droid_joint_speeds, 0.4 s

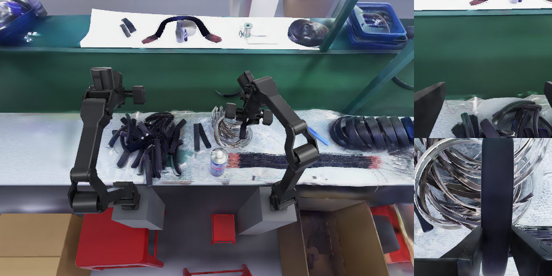R joints 23 100 91 -78 -5 30, 299 -159 145, 1 11 -99, -12 -99 -11, 20. L joints 0 70 74 -43 0 0, 355 307 279, 78 1 -63, 1 -100 -1, 86. Camera -190 6 963, 46 -1 -89, 1 -100 2

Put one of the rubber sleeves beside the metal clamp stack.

[-0.71, 0.00, -0.31, 0.25, 0.13, -0.91, 0.81, 0.00, 0.00, 0.00, 0.00, 0.00, 0.00, 0.00]
